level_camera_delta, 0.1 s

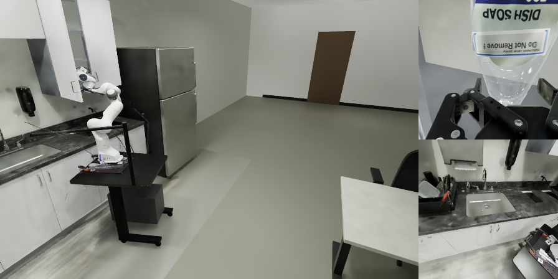R -1449 308 2560, -64 -4 77, -77 3 -64, 88. Camera 972, 0 39 92, 100 0 0

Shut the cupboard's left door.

R526490470501502500499
